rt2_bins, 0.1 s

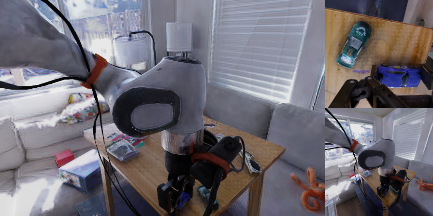R 404 -229 14, 0 0 -100, -99 -12 0, 68. Camera 125 -460 415, 64 66 -38, 71 -70 -2

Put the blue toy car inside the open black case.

0 135 131 148 128 128 117 173
